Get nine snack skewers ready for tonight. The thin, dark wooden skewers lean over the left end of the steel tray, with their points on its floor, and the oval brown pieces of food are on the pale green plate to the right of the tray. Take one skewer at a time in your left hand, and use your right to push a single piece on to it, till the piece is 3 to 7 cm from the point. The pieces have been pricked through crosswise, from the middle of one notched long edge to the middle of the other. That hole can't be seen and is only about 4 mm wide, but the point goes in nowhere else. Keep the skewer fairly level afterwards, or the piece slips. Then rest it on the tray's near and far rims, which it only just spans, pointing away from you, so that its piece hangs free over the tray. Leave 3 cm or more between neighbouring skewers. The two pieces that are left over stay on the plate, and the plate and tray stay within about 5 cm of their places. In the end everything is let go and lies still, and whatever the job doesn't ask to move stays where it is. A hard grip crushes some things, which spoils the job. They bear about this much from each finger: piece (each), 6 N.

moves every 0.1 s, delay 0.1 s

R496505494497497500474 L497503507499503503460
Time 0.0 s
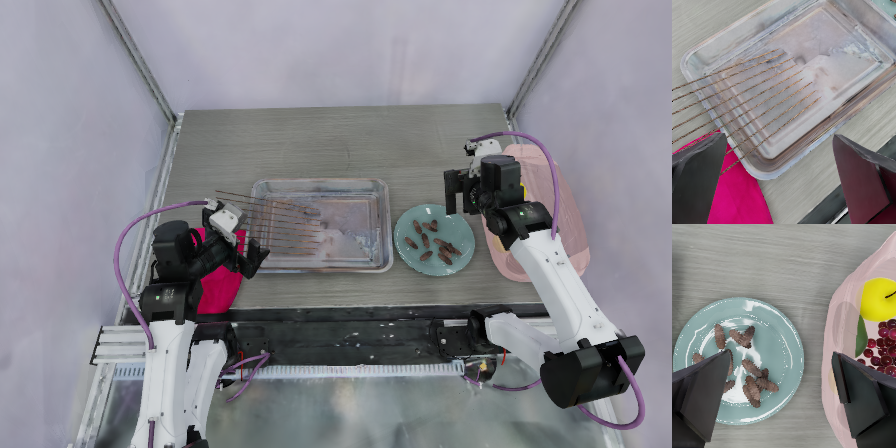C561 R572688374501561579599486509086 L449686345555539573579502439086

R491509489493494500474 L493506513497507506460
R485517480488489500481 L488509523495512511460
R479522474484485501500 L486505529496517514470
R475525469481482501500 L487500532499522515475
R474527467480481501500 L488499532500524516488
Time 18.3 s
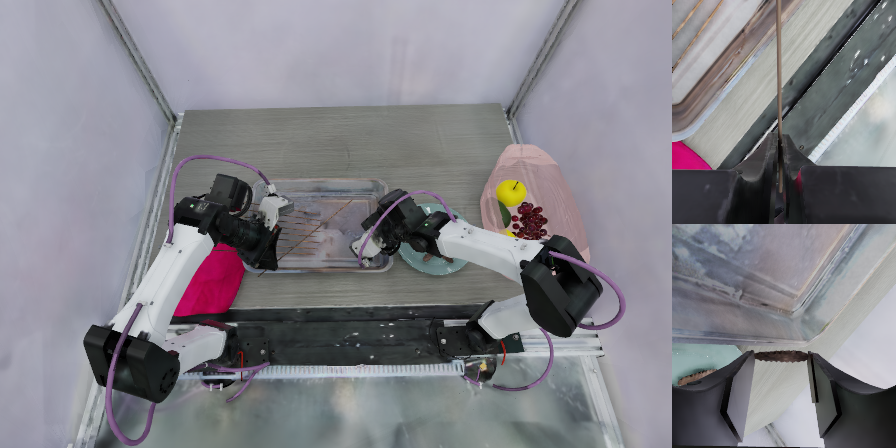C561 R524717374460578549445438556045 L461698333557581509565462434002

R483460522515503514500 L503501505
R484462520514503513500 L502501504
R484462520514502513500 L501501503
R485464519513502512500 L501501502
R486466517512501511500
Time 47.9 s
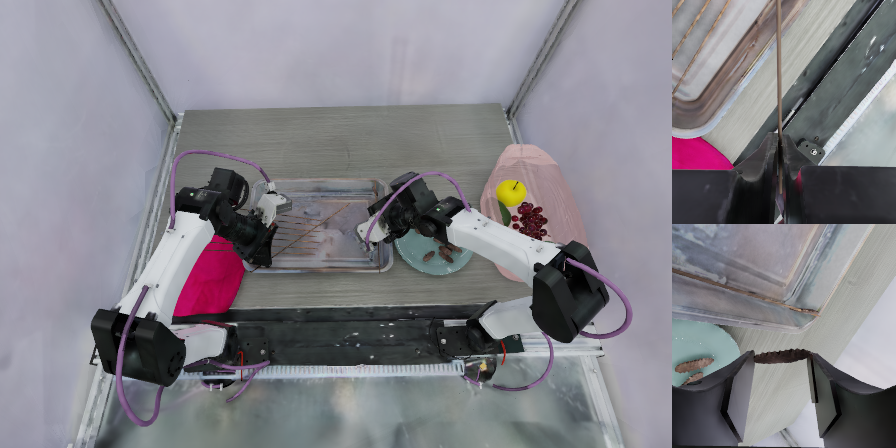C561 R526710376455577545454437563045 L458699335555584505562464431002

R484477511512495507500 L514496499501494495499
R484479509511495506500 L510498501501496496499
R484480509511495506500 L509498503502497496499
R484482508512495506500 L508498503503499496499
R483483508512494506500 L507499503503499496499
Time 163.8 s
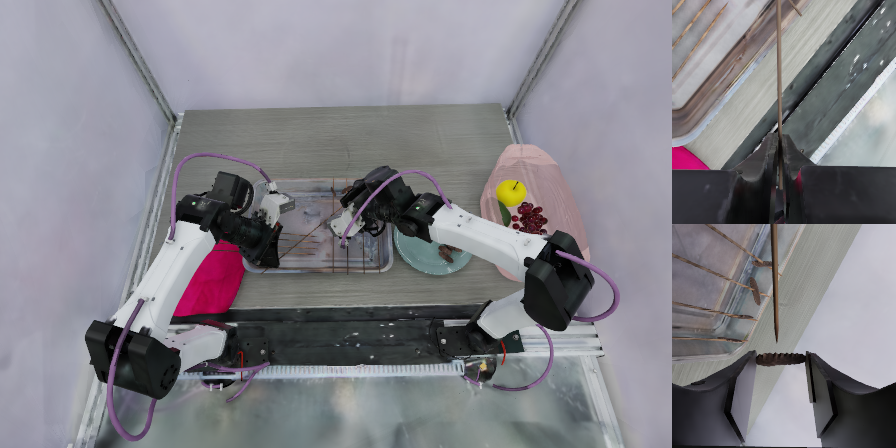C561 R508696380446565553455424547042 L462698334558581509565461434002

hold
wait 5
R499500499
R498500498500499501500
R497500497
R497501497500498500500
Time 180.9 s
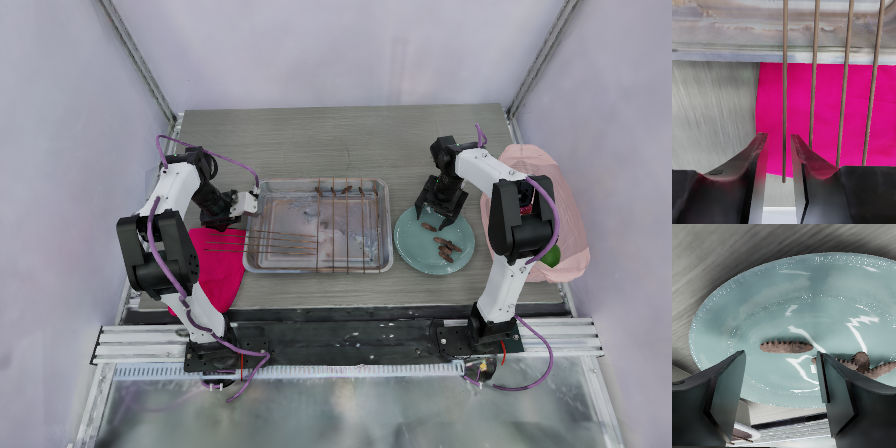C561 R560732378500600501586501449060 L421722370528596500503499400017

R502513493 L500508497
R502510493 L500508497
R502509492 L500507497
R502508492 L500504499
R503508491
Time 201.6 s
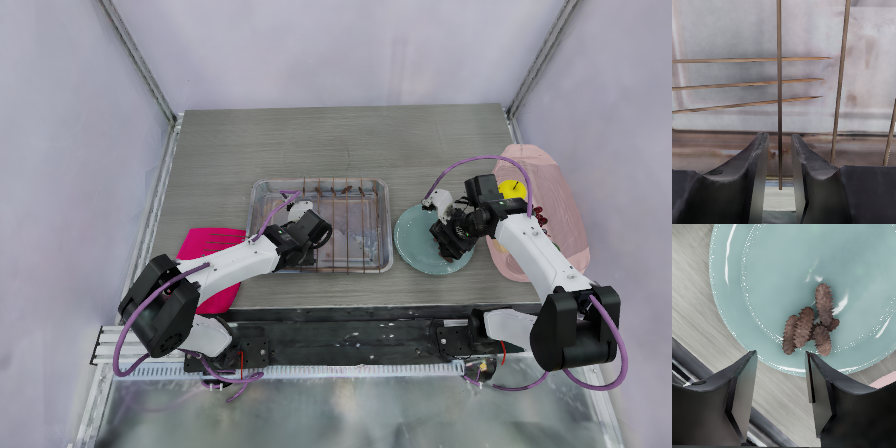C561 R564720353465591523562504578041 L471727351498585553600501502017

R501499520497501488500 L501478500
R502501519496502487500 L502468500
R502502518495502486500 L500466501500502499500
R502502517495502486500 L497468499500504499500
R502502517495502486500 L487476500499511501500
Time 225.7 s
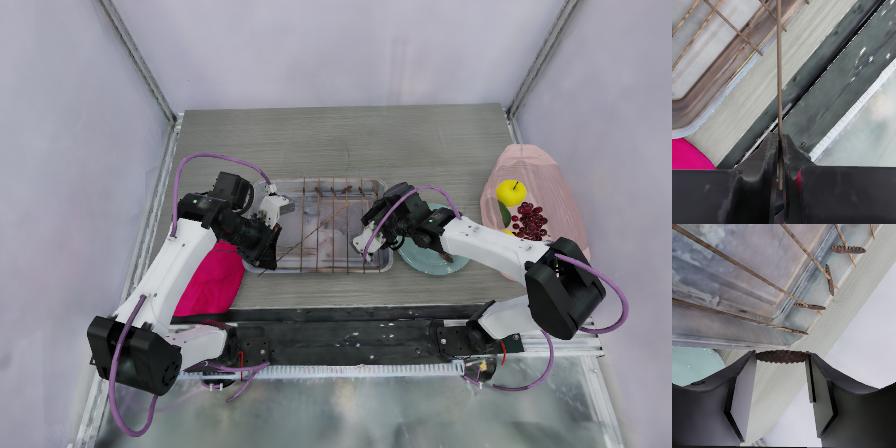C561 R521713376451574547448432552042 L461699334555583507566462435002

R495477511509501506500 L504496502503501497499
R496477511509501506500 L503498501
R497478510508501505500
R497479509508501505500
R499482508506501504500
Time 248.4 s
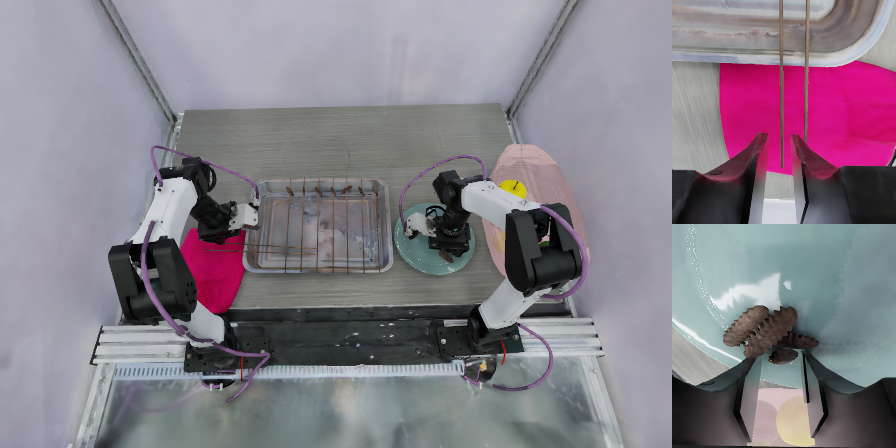C561 R575735358500600490508510599034 L423717358528596500505498400017

R500501498
hold
hold
hold
R500501499499500500483
R500501499499500500483
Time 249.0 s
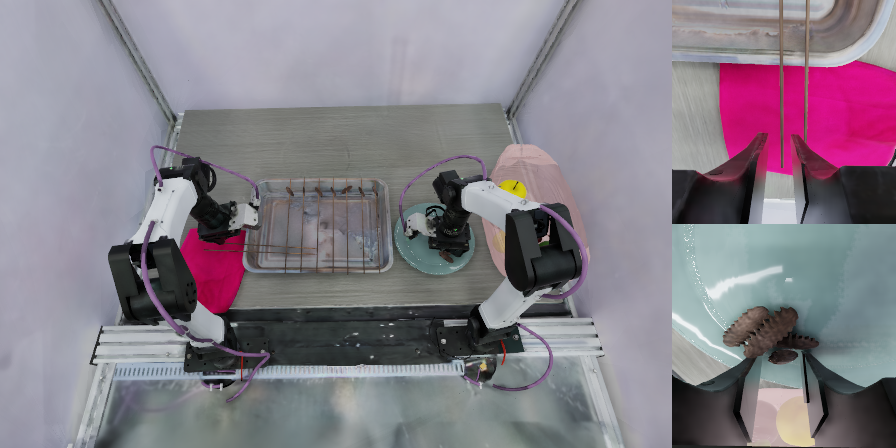C561 R575735358500600491508509599032 L423717358528596500505498400017

R500501497499500500487
R500500496
R500500495
R500500495
R500500495
R500500495
R500500495
R500500495
R500500495
R500500495
R500500495
R500500495
R500494495
R500487495
R500478495498502500500
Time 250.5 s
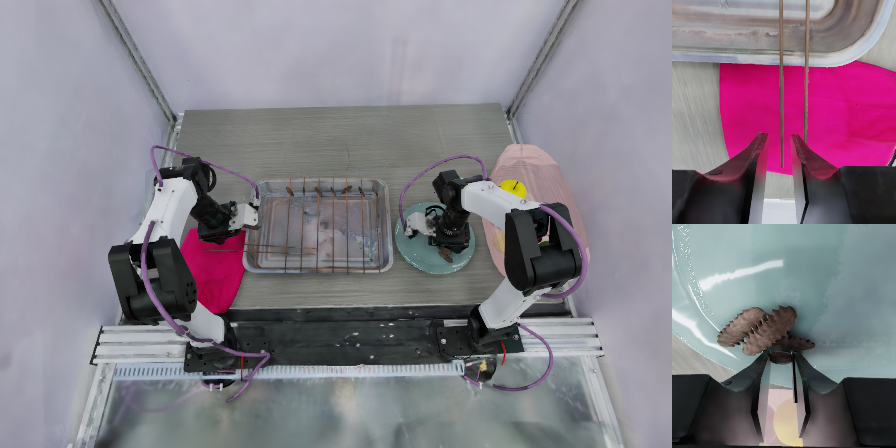C561 R575735359500600492508508599018 L423717358528596500505498400017

R499470495498503500500
R496468498499508500500
R493468506504514500500
R489473510507520499500
R487478510507525499500
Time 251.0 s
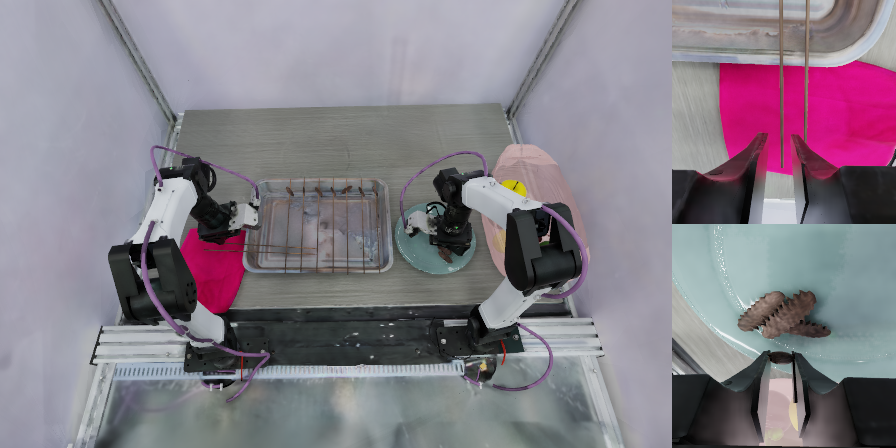C561 R575731355500599485515515598018 L423717358528596500505498400017

R486481511508528499500
R484482512508529499500
R483484512508529499500
R482485514508529499500
R482487515508529498500
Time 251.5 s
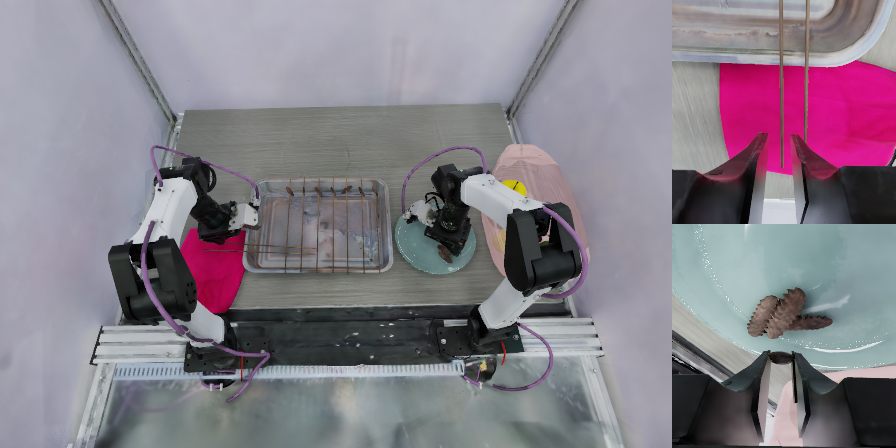C561 R572729355500599487545511589018 L423717358528596500505498400017

R481488516508530498500
R481488516508530498500
R482488517509530499500
R482488519510530499500
R482488519510530498500
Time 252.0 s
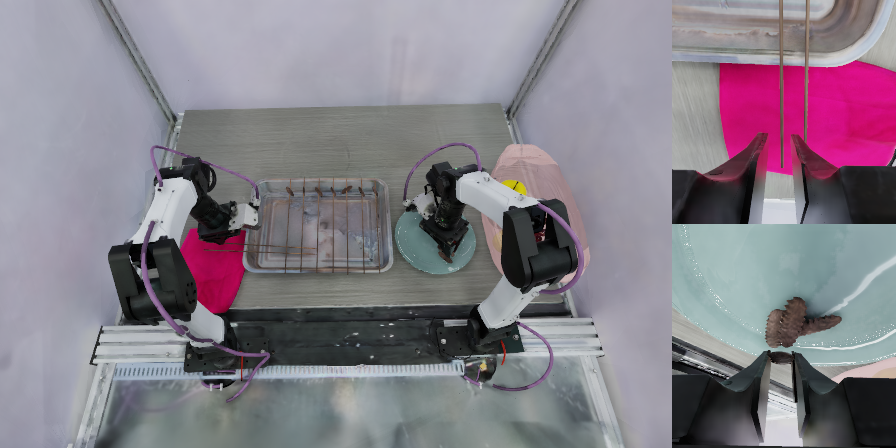C561 R568729354500599488572509569018 L423717358528596500505498400017

R481488520511530498500
R481488521511530498500
R482488521511530498500
R483488522511530497500
R483491522511527498500
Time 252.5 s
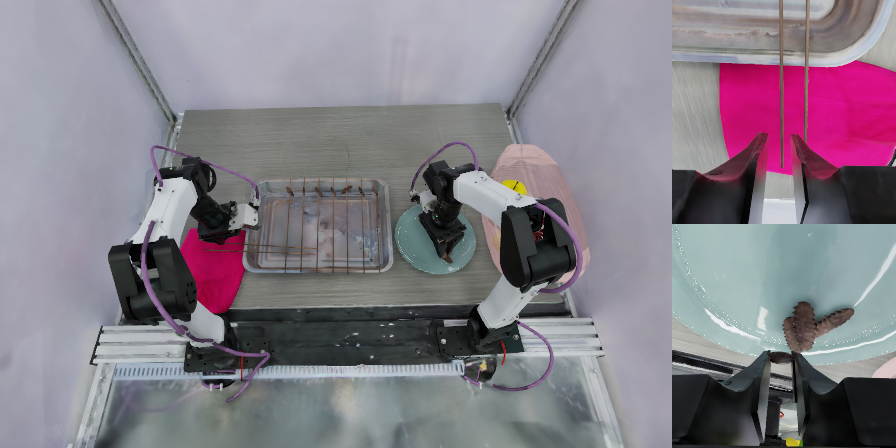C561 R564729354500599490591505540018 L423717358528596500505498400017

R484493521510524498500
R488499521510517498500
R491503520509512498500
R494502519509506498500
R495503516509503499500
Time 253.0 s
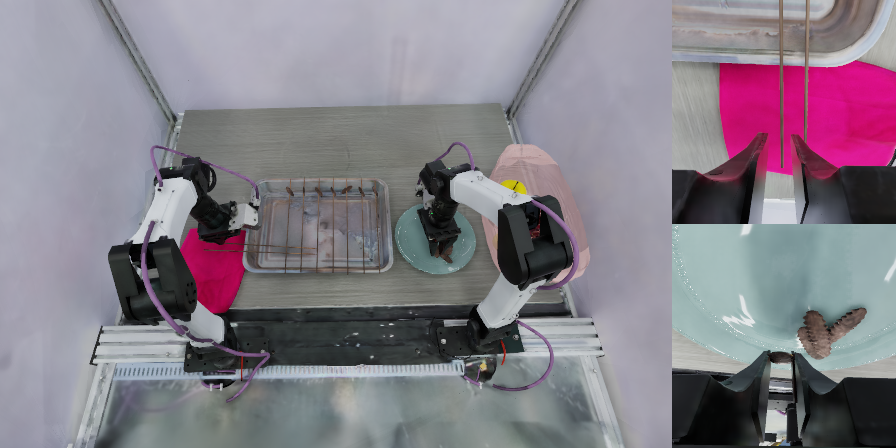C561 R560731355499600492598502518018 L423717358528596500505498400017

R497504514508502499500
R498505512507501498500
R498504513507500498500
R498504513507500498500
R498504512507500498500
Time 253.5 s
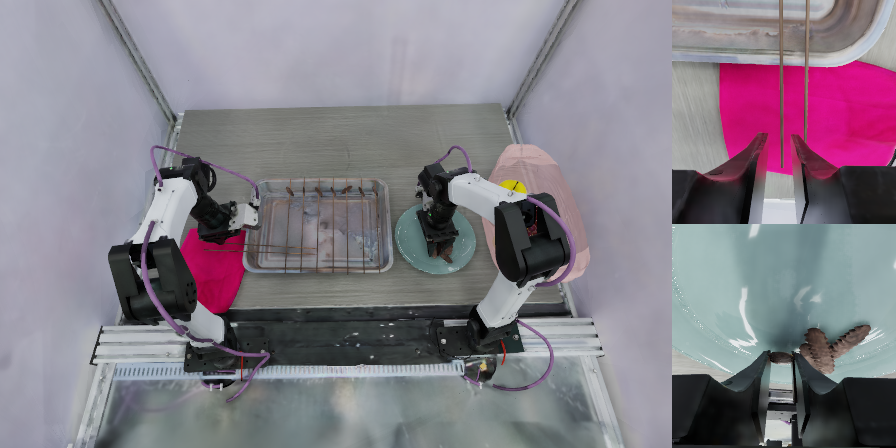C561 R560734356499600493599502516018 L423717358528596500505498400017

R498503512507500498500
R497501513507500498500
R497499513507500499500
R497499513507500499500
R497499513506500499500
R497499513507500499500
R497499513507500499500
R498499513506500499500
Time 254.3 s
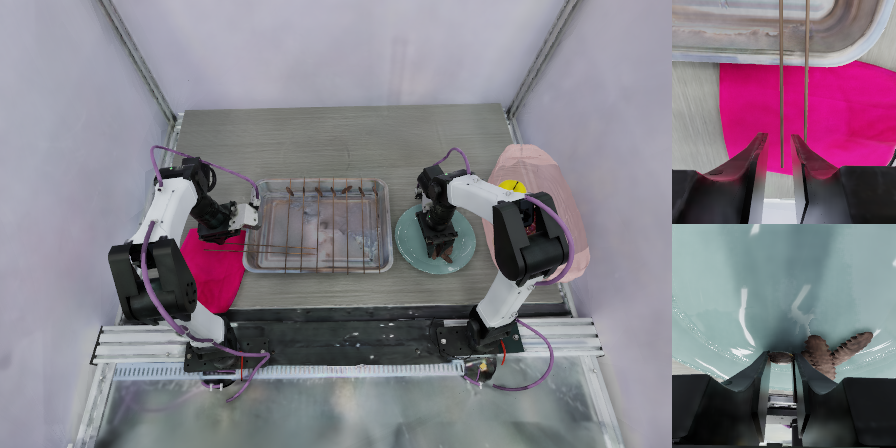C561 R560736356500600493599501516018 L423717358528596500505498400017

R498499512506500500500
R498499512506500500500
R498499512506500500513
R498499512506500500513
R498499512505500501511
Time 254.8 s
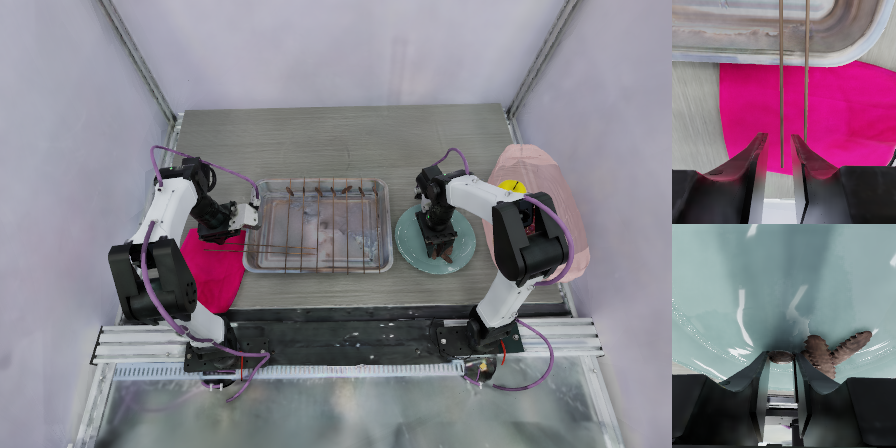C561 R560736356502600494599499516024 L423717358528596500505498400017

R496499510505500502500
R495499510504500503500
R495499510504500503500
R495493510504499503500
R495486510504499503500
R495481510504494503500
R495476510504489503500
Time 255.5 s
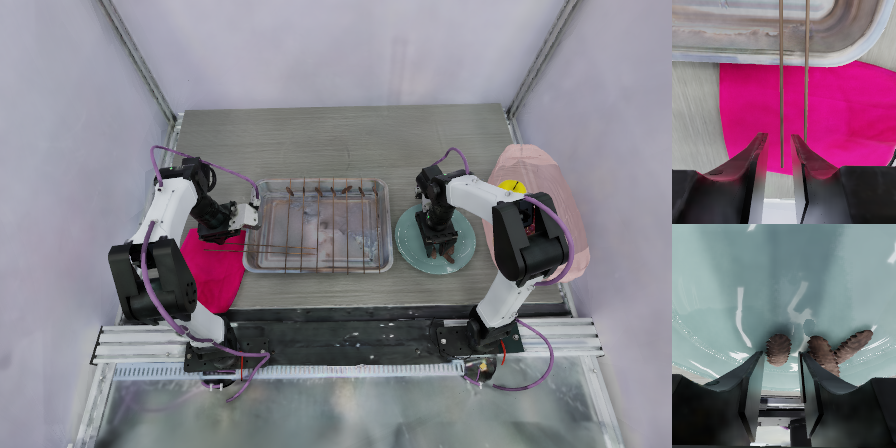C561 R560736357503600495599498516030 L423717358528596500505498400017

R496475506503481502500
R497476502501475502500
R499478498500472501500
R501478498500470501500
R502478497500469501500
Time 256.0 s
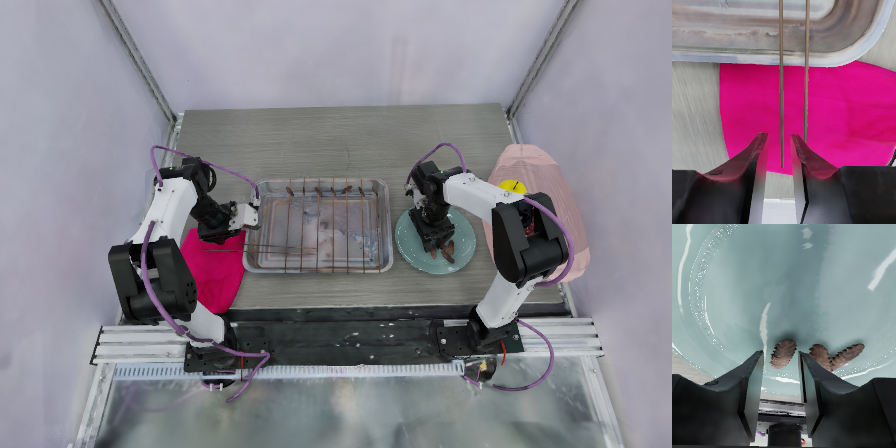C561 R559734360501600500593499536030 L423717358528596500505498400017

R502477497499468501500
R502478497499468500500
R502479496498468500500
R502480496499468500530
R502480496499468500530
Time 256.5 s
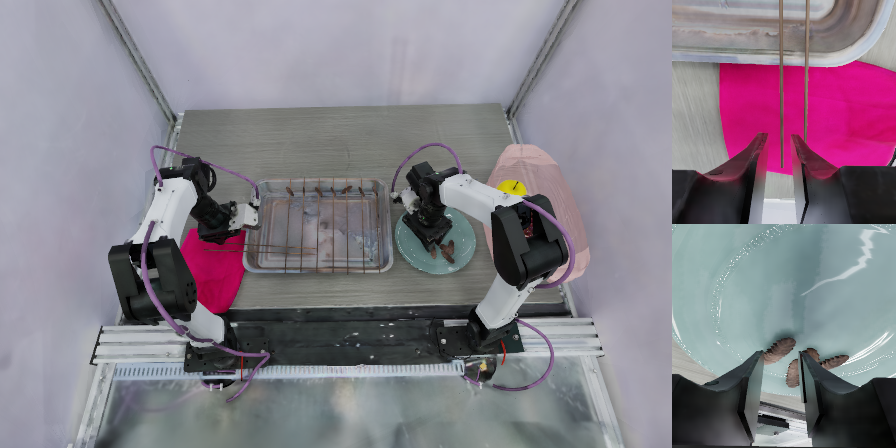C561 R558733360501600501576499565034 L423717358528596500505498400017

R501480496499468500522
R502482494498468500500
R503484493498468499500
R503484492497468499500
R504485491497468499500
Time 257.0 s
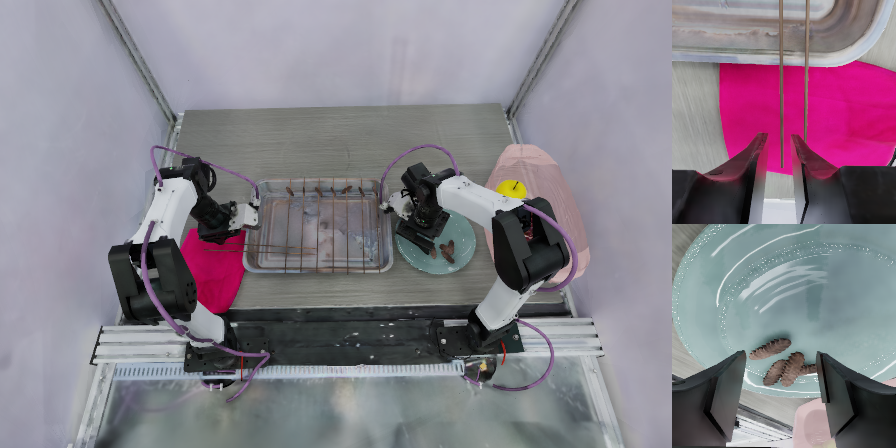C561 R557731362500600503549498587060 L423717358528596500505498400017

R505487489497468498500
R506488488496468498500
R506489487496468498500
R505490488496468498500
R506490487496468498500
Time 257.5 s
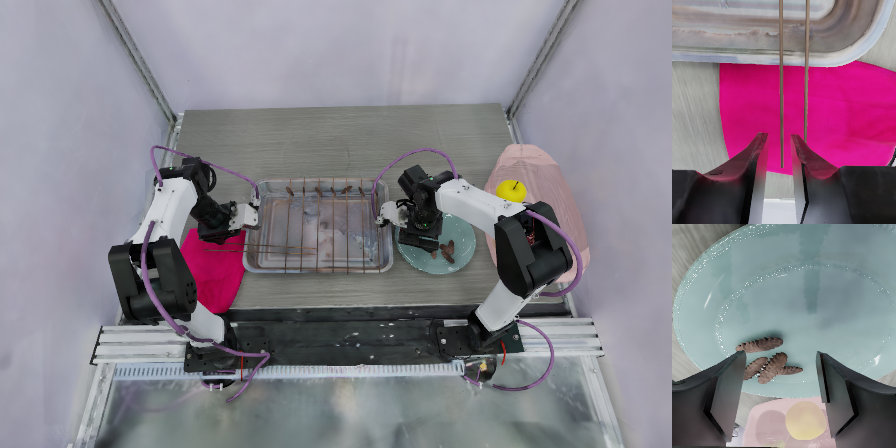C561 R556730363499600504516496599060 L423717358528596500505498400017

R505490487496471498500
R505490488496475498500
R506491488496482498500
R506492487496488498500
R507492487496493498500
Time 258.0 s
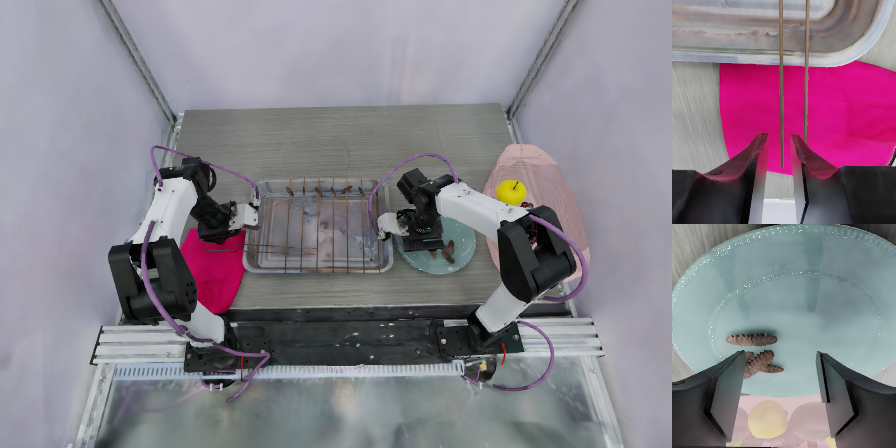C561 R556729363499600504489496599060 L423717358528596500505498400017

R506491487496495498500
R506491487496496498500
R506491487496497499500
R506492488496497499500
R506495489496498499500
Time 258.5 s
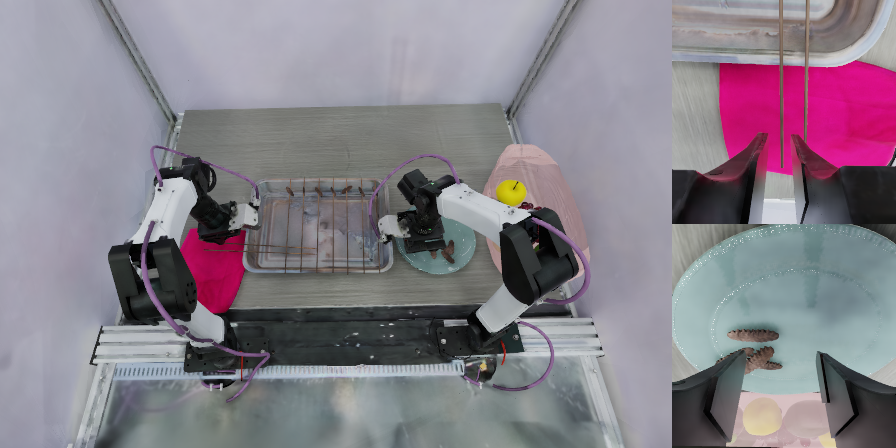C561 R556728362500600505485495599060 L423717358528596500505498400017

R504498490495499498500
R503501493496500499500
R501501496
hold
R498501501
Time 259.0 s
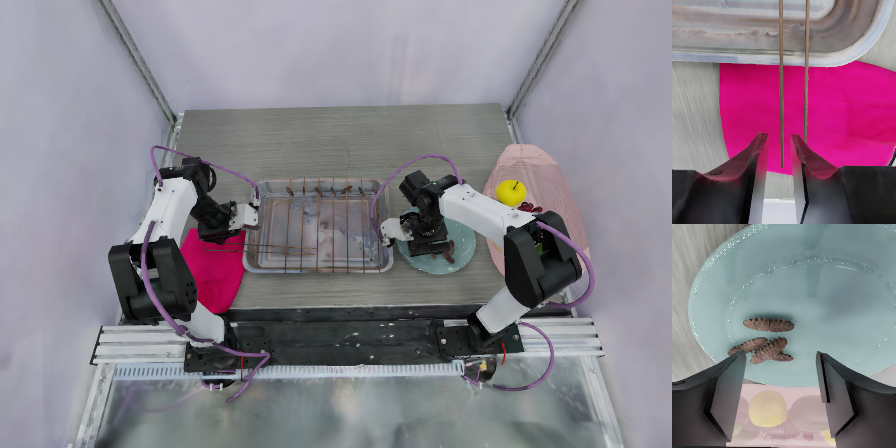C561 R558727359502600501483499599060 L423717358528596500505498400017

R498501502
R498501502
R499501502
R499501502
R499501502
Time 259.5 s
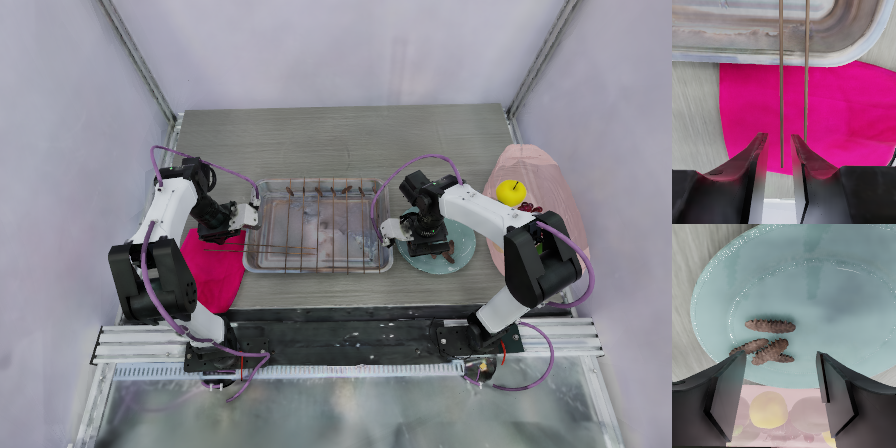C561 R558727359501600500483500599060 L423717358528596500505498400017

R499501502
R499501502
R499501502
R499500502
R499500502
R499499502
hold
R501504496501506500500 L497507500
R502509492501510500500 L495513500
R502510491500511500500 L495515500
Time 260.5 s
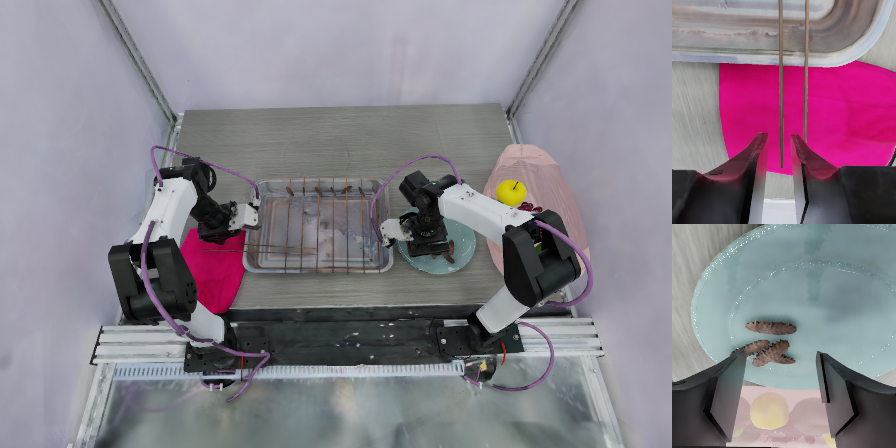C561 R558728359501600500484500599060 L423717358528596499505498400017

R503513491500509500500 L495516502
R502513493500506500500 L496513505
R502514494500504500500 L497512506503501501500
R502512494499503500500 L497511507503501501500
R502513495 L497508507503501501500
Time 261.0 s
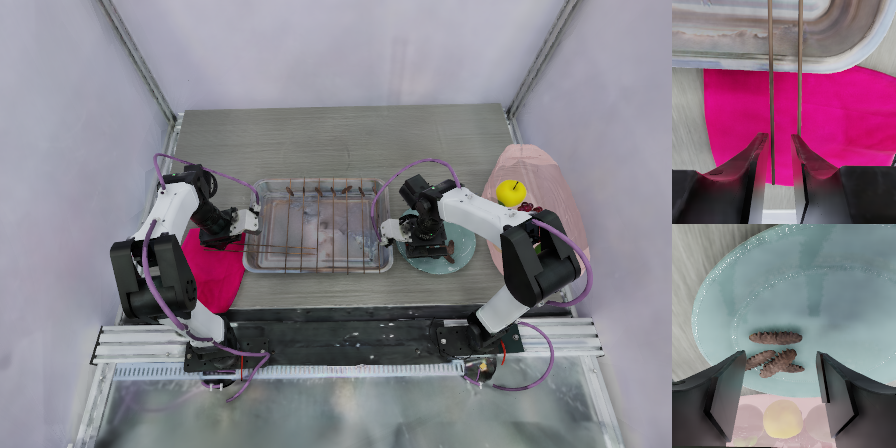C561 R558731358501600501493499600060 L422722356528596498506496400017

R501514496 L497505506
R502515495 L497502505
R502514495 L498502504
R503510495 L498502504
R503508495 L498502503
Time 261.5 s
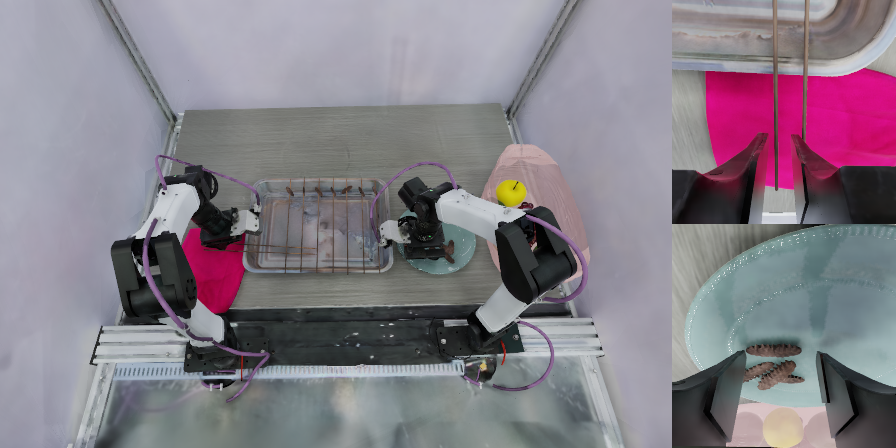C561 R558734358500600501493499600060 L422723357528596499506497400017

R503506494 L498501503
R503506493 L498501502
R503506493 L498500502
R503506492
R503505494
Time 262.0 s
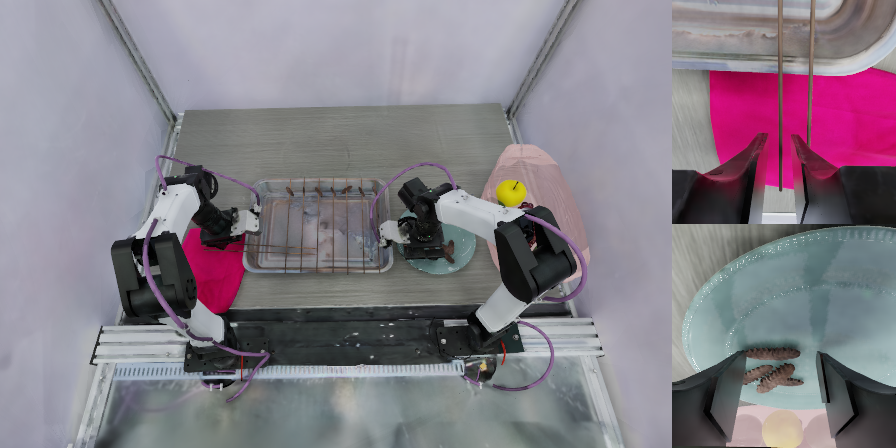C561 R558734358500600501493499600060 L422724358528596500506499400017

R501503496
R501501499
hold
R501501499500501500483 L500500500500500499482
R500501499500500500483 L500500500500500499482
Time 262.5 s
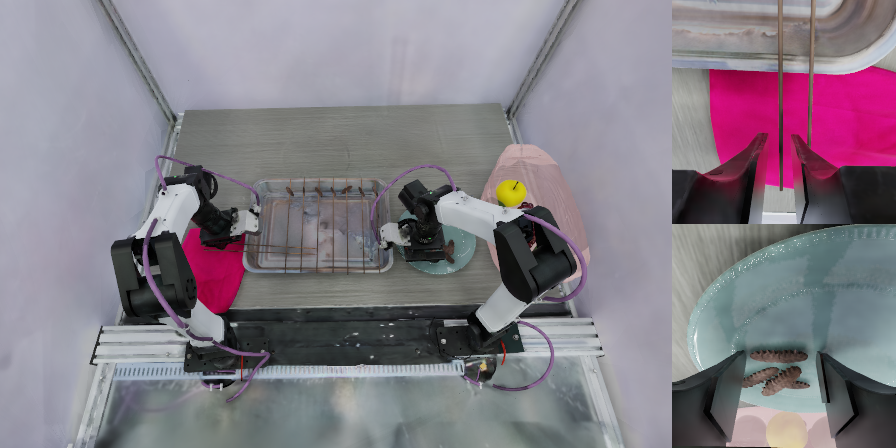C561 R558735357501600500494500600058 L421724358527596500505499400013

R500500500500500500487 L500499500500500500490
hold
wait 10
R499495501 L500497500
R499491501 L499494500500500501499
R498484502502499500500 L495490500500498502499
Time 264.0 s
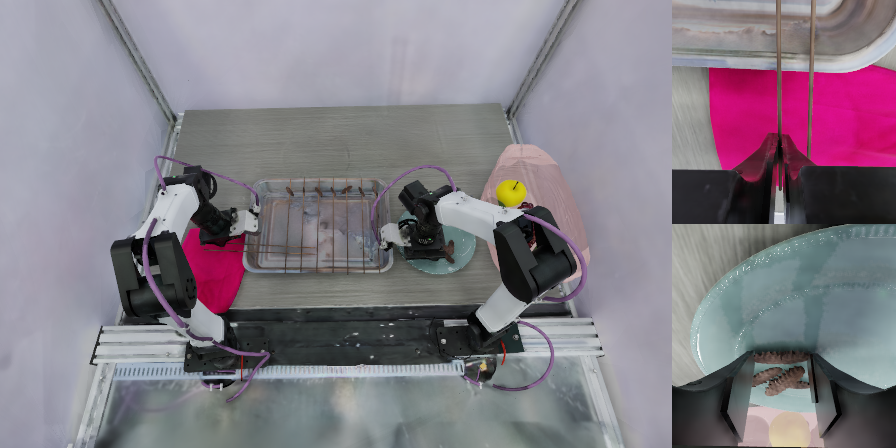C561 R559735356501600499495501600045 L421724358528596500505498400002

R497476503503499501500 L491487501500497503499
R493468507505496502500 L483485501500490503499
R488462510508494503500 L476485500500484503499
R484459512511491504500 L469486499500477502499
R483460511512488505500 L468487499500473502499
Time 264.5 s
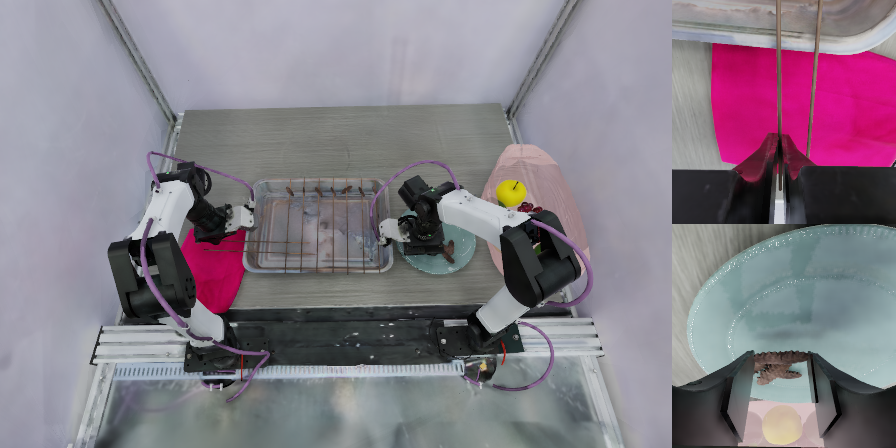C561 R556730359498600505492495600045 L417721358526597501513498401002

R483461512513487505500 L471487500500472501499
R482461514514487505500 L475487502500471501499
R481461515515487505500 L479485500502473498499
R479461516516487505500 L482484498503474496499
R478462519517487506500 L489482491505479491499
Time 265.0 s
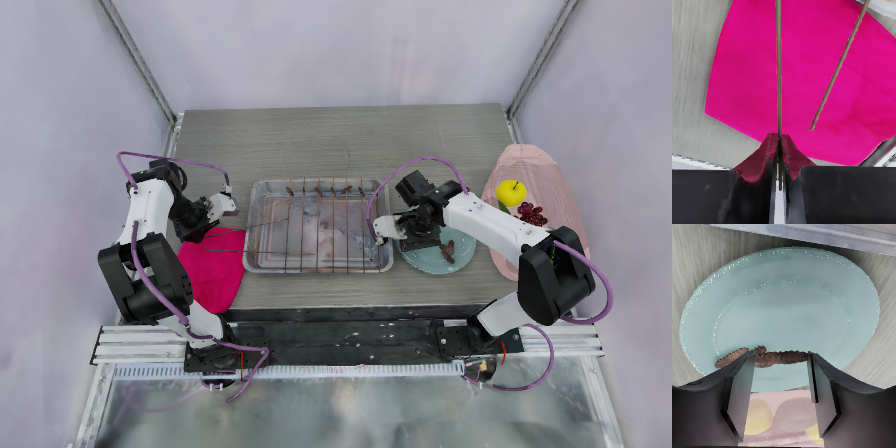C561 R550721362490598516479482596045 L407717358523597509543498410002

R477463521518487506500 L498476489508482486499
R478467522518487506500 L518473487508487484499
R478469522518487506500 L535473485506490484499
R482473519516490506500 L538480488504494486499
R484476517515491505500 L545486486500495487499
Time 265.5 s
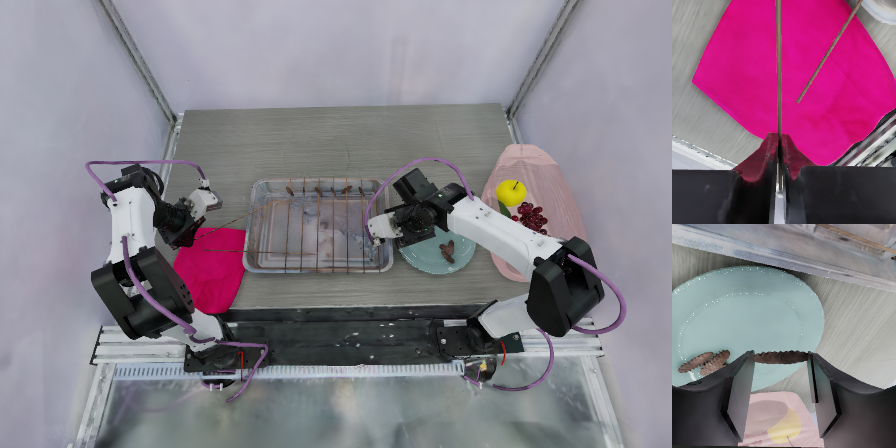C561 R542714367480594529467466588045 L406710353530593519560497420002

R485479515514492505500 L548491484497495487499
R484482513513491505500 L553491483495495488499
R489486509510493504500 L541492487497495490499
R489487508510493504500 L539491487497494490499
R487486508510492504500 L541492486496493490499
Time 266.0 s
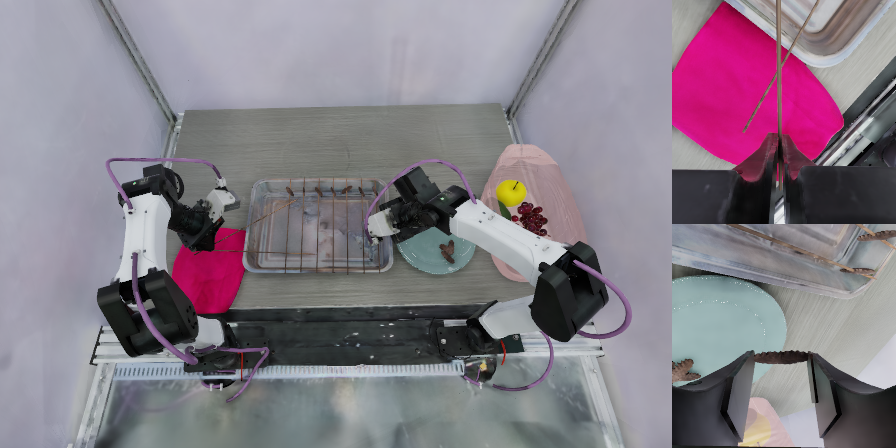C561 R538710372473588538462454580045 L421706348538591517561489421002

R485485509511491505500 L548491483495494489499
R487485507509493505500 L540492487497495490499
R485486507510493505500 L539491487496494490499
R484486507511492505500 L540491486496493489499
R482486507512491506500 L548491484495493489499
